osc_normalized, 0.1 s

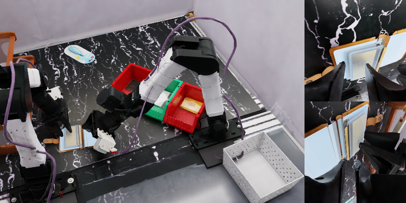R 162 130 54, 12 76 -64, 8 63 77, 15. L 208 204 29, -6 -33 -94, -14 -93 33, 31. Camera -579 169 964, 63 -24 -74, -36 -93 0

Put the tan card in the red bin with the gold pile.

[0.002, 0.003, -0.002, 0.000, 0.000, 0.000, 0.65, 0.000, 0.000, -0.003, 0.000, 0.000, 0.000, 0.29]
